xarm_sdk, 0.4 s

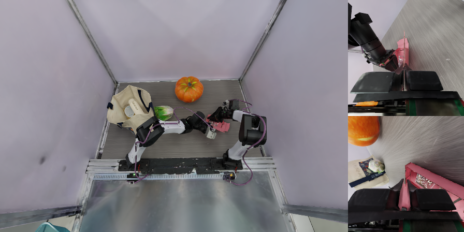R 328 -236 43, 44 59 -68, -30 -61 -73, 10. L 235 -227 82, 0 -89 -45, -70 32 -64, 1. Camera -170 16 951, 50 2 -87, -1 -100 -3
right.set_servo_cartesian([327.7, -235.9, 42.8, -132.9, -5.4, -32.2])
right.set_gripper_position(99)
left.set_servo_cartesian([235.3, -226.6, 81.9, -125.1, -38.7, -156.2])
left.set_gripper_position(13)

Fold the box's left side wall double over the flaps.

right.set_servo_cartesian([326.1, -242.7, 40.3, -153.9, -7.9, -29.6])
right.set_gripper_position(170)
left.set_servo_cartesian([239.7, -224.6, 81.1, -126.4, -38.1, -153.8])
left.set_gripper_position(0)
